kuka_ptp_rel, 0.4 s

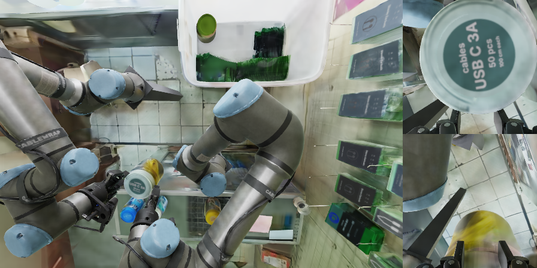R joints 98 -42 -123 -110 77 -103, -167 -136 683, 4 21 -98, -93 -35 -11, 41. L joints -201 -70 -115 -81 100 -41, -212 -8 680, 13 -17 -98, -94 -35 -7, 40. Camera 242 -41 1257, -18 -10 -98, 70 -71 -6

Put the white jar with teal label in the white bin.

R: PTP_REL {A1 -2.10, A2 0.83, A3 1.10, A4 -1.40, A5 -0.33, A6 -1.72}
R: GRIP(39.7)
L: PTP_REL {A1 1.56, A2 2.44, A3 -0.18, A4 -1.93, A5 -0.26, A6 1.76}
L: GRIP(39.7)
